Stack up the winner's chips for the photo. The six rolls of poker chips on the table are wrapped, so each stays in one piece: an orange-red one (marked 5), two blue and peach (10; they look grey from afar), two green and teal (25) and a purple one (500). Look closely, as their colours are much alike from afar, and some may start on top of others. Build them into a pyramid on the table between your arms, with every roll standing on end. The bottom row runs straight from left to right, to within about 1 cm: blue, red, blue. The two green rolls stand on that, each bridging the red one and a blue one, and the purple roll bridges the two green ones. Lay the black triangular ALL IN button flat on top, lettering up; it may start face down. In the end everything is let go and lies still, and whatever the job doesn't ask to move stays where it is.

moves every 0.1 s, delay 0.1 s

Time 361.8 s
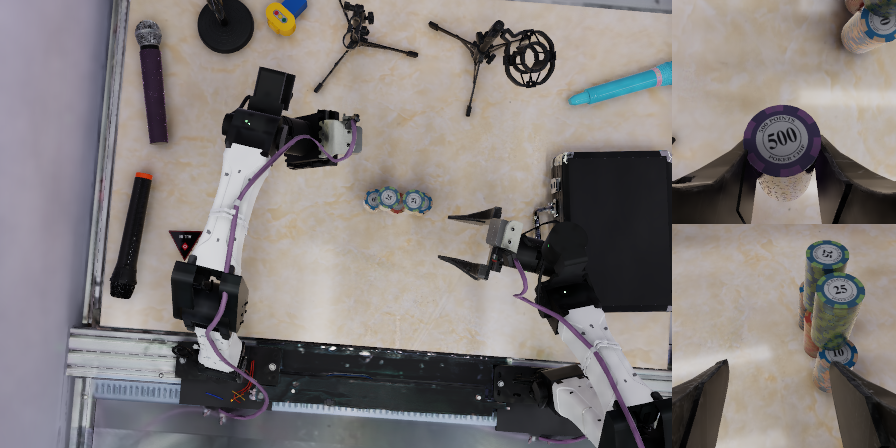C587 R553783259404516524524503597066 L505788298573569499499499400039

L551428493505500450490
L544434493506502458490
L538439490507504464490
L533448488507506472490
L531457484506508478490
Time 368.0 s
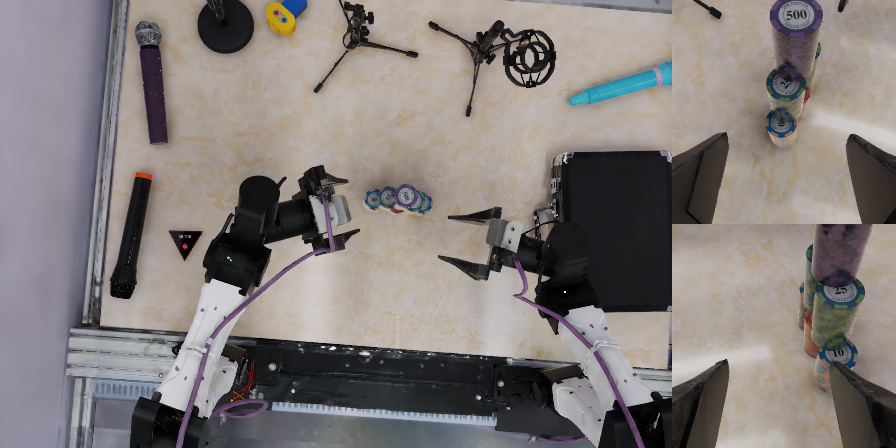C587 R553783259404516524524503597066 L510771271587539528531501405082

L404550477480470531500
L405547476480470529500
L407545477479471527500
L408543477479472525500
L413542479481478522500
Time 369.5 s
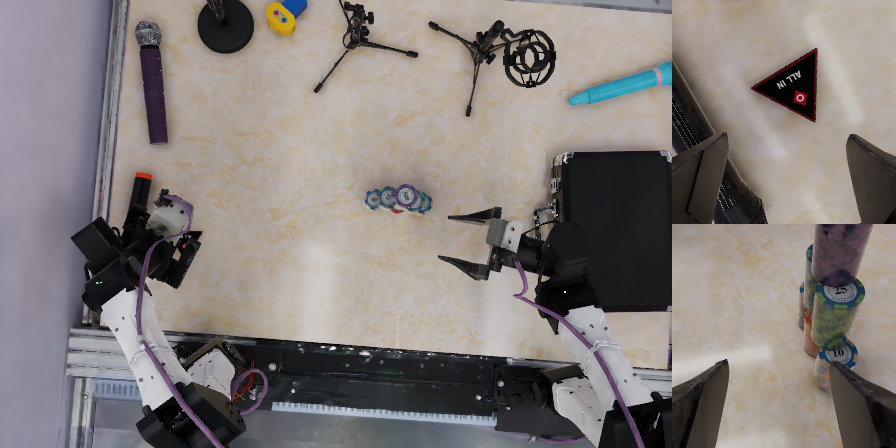C587 R553783259404516524524503597066 L429802256524588542585502447082

L505507498499501496500
L505507498499500496500
L503506498499500497500
L501503499
hold
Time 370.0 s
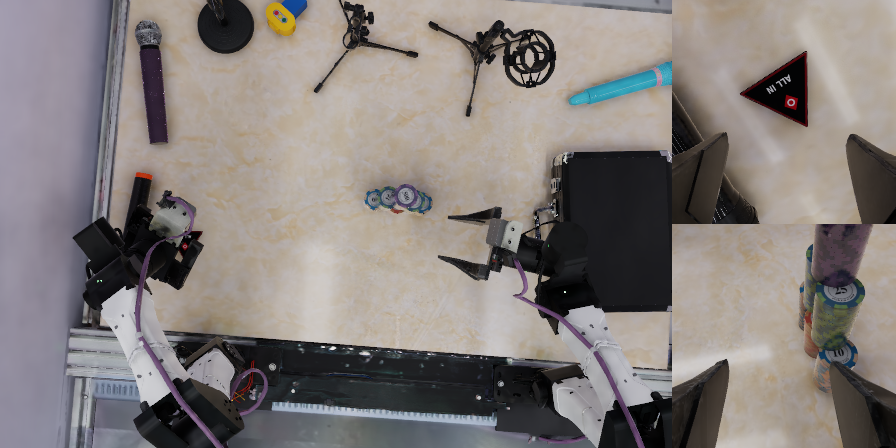C587 R553783259404516524524503597066 L431804256528587540584498446082

hold
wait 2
L498501505501499501500
L497502509
L498513512501498501500
L499523513501498501500
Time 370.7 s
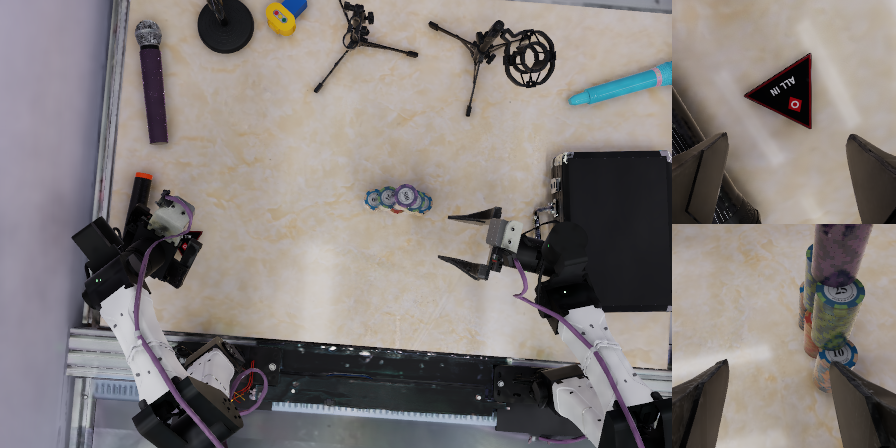C587 R553783259404516524524503597066 L430804257527587541584499446082

L501527512501497501500
L501525512501497501500
L499518512502497502500
L498514511501498502500
L499511508
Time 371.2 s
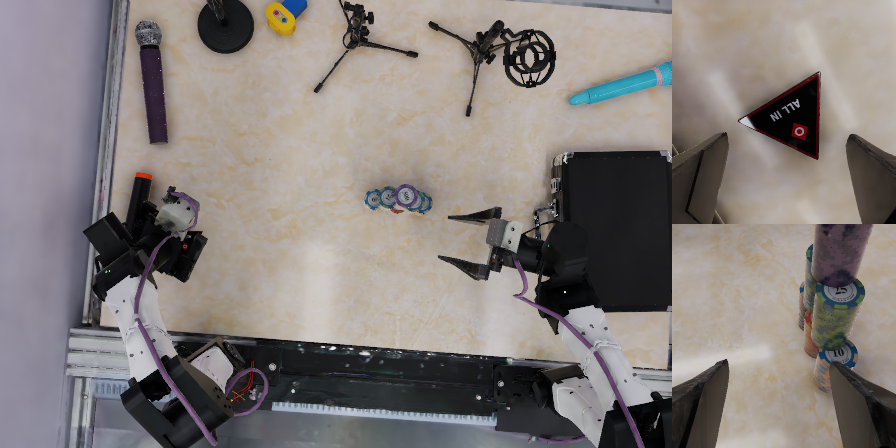C587 R553783259404516524524503597066 L431814259528587541585498447082

L500510506
L501508504
L501507504
L501505503
L501505503
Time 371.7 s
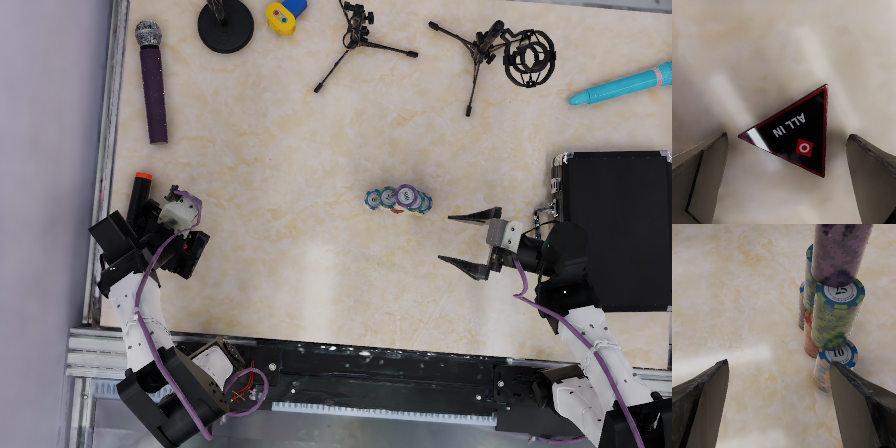C587 R553783259404516524524503597066 L431817260528586542585498447082

L501504501
L501503500
L501503499497498500500
L501503499497498500500
L502503499497498500500
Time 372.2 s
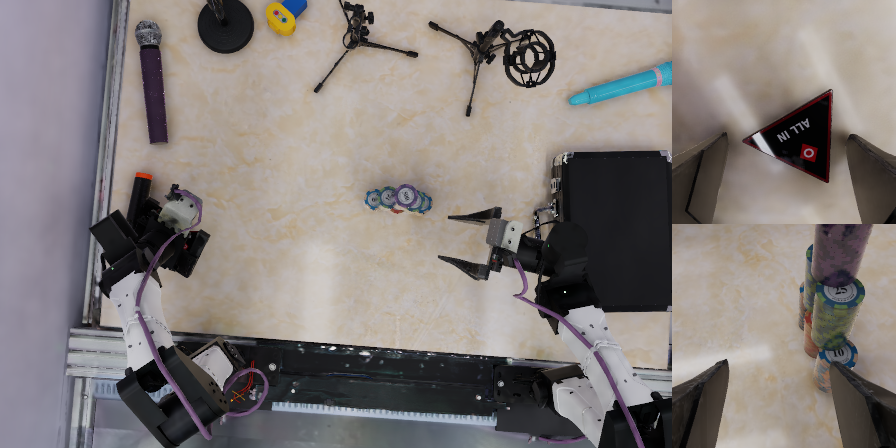C587 R553783259404516524524503597066 L431817261527586543585500447082

L501503498497499500500
L501503498497499501500
L500503497497499501500
L500503497497499501500
L500503496
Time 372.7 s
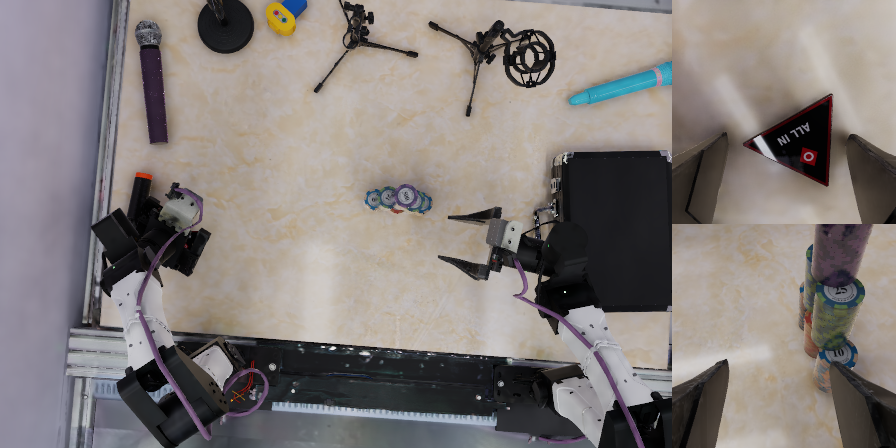C587 R553783259404516524524503597066 L431818262527586543585500448082

L500503496
L500503496
L500503496
L500502496497500500491
L500502496497500500491
L500502496497500500464
L500502496497500500470
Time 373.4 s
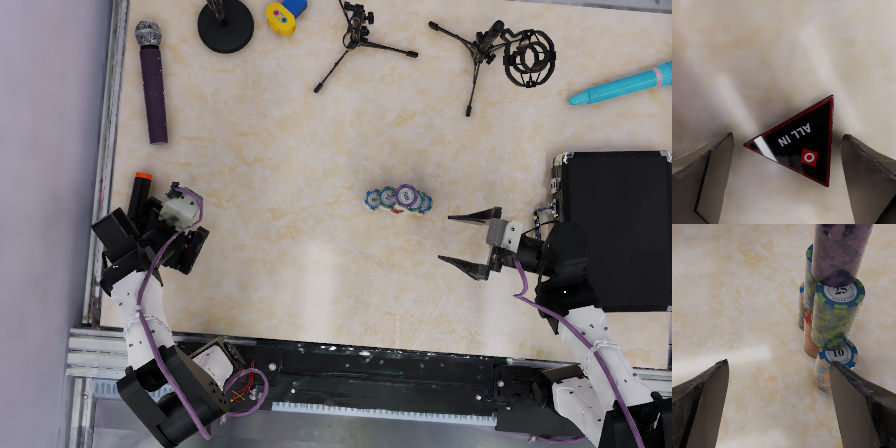C587 R553783259404516524524503597066 L431818262527586543586500448070

L500502495497500500480
L500501495498500500492
L500501495498500500492
L500501495498500500492
L509491490495497499490
L518481485492495497490
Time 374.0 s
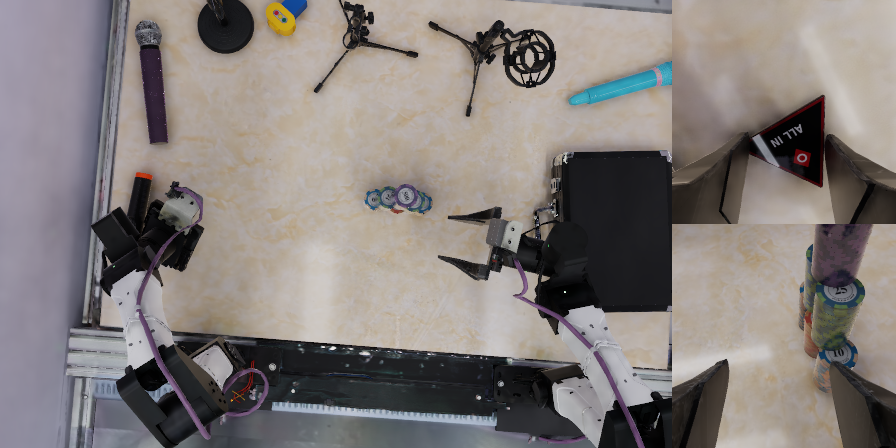C587 R553783259404516524524503597066 L431818262526586543586500448053

L532462484491493497490
L541445488492492498490
L544430499498493502490
L546426504501493503490
L550431502501494502490
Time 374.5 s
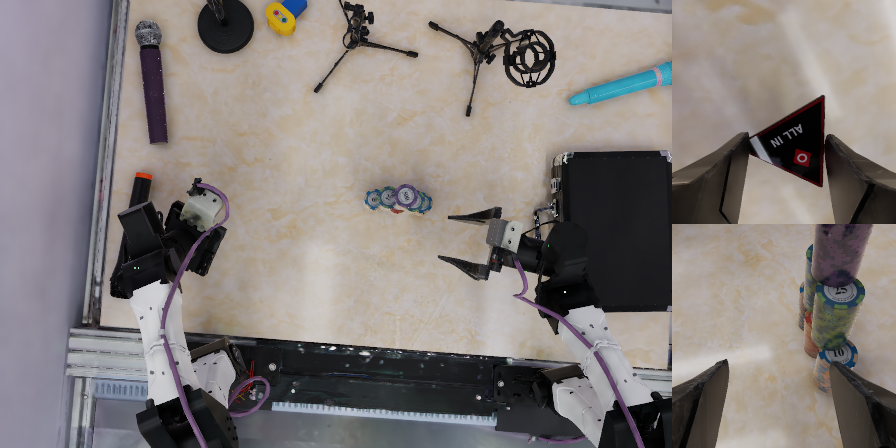C587 R553783259404516524524503597066 L446804259527589536586494450053

L552436501501494502490
L555439502501496501490
L557440504502497501490
L559442506503498501490
L561446507503499501490
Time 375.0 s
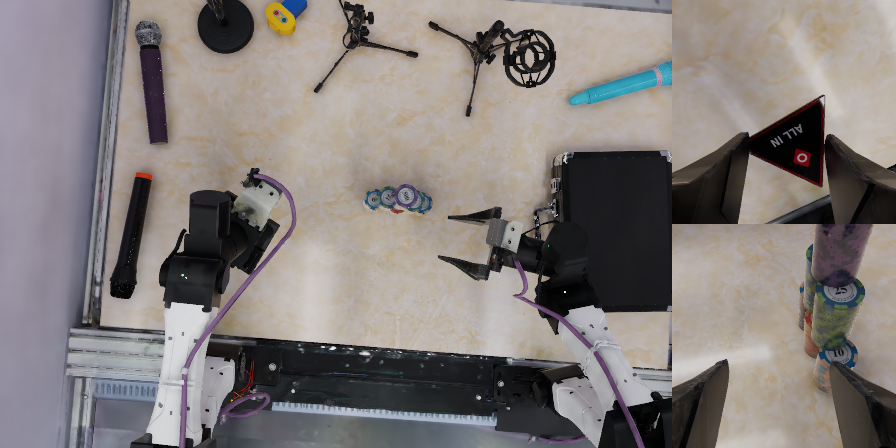C587 R553783259404516524524503597066 L471781261527589535583497444053

L564452508503500501490
L566455509504501500490
L569459512504501499490
L571463513505502499490
L574470517505503498490
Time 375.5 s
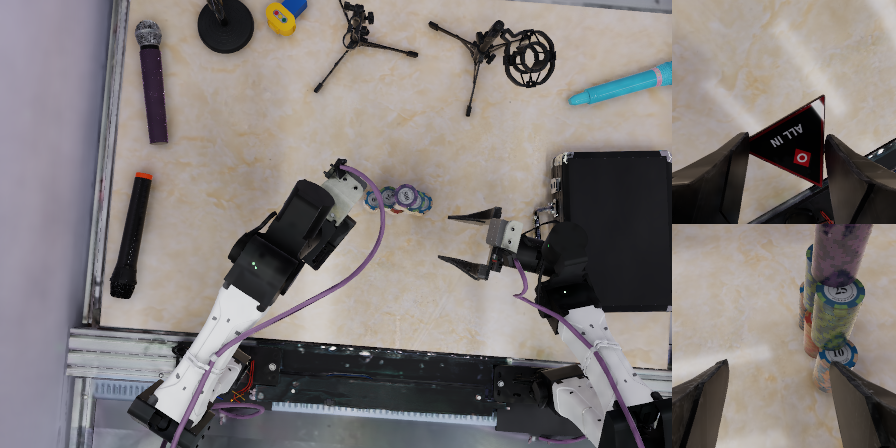C587 R553783259404516524524503597066 L500766263530590532576498435053

L576475518506504497490
L564484521505502497490
L552490522505501497490
L527490517505499497490
L511486512506498497490
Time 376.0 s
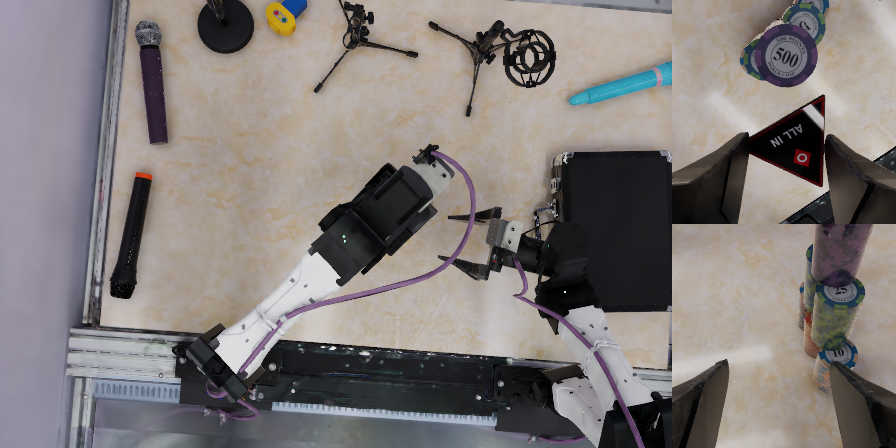C587 R553783259404516524524503597066 L528765269532590529570498429053

L501481507506498496490
L500479506507498496490
L501479506507499495490
L501479506507499495490
L501480505506499495490
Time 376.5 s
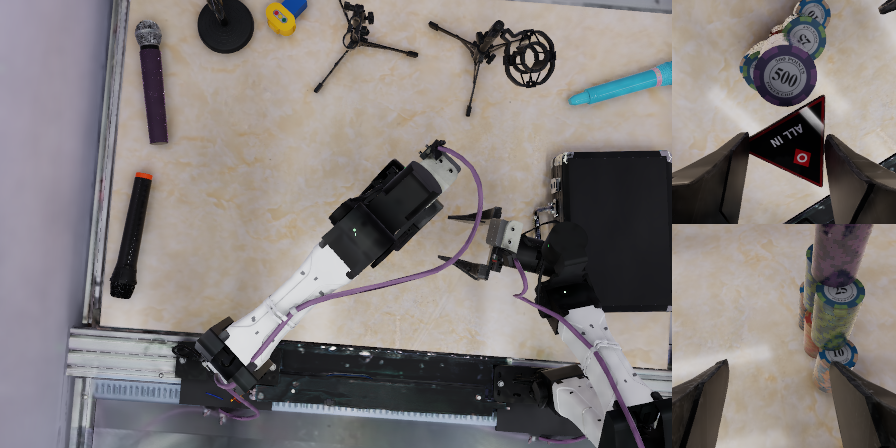C587 R553783259404516524524503597066 L529766270530591529571499430053

L502481504505499495490
L501484503504500496490
L501491502503500497490
L501498502
L501503502
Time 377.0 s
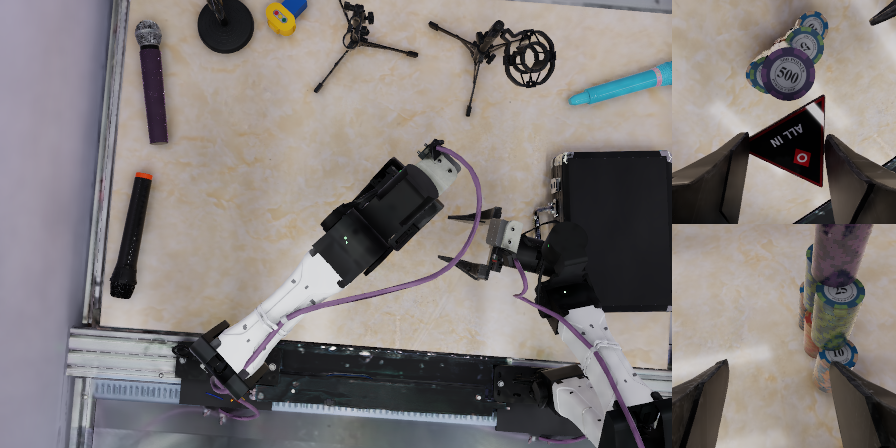C587 R553783259404516524524503597066 L529760271534587534571499430053

L501506502
L500506501
L500506501
L499506500
L499506500
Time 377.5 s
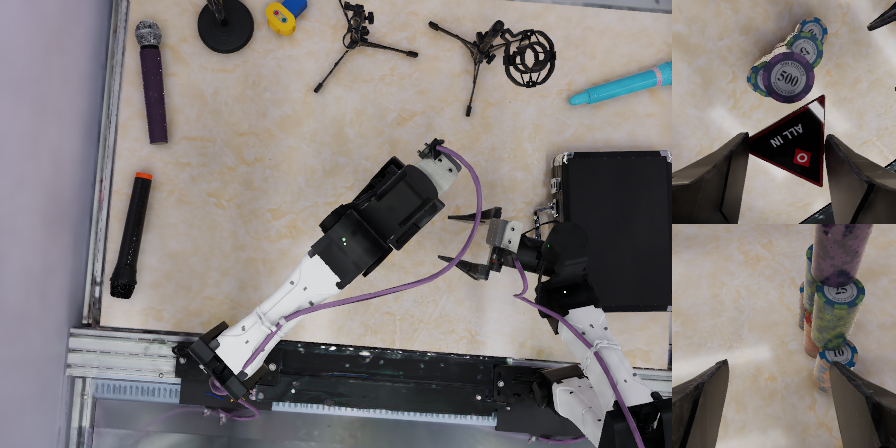C587 R553783259404516524524503597066 L530759271535587535571499430053

L499506500
L500504500
L500503500
L501502500
L500502501
L500502501
L500502501
L501502500
L501502500
L501502500
hold
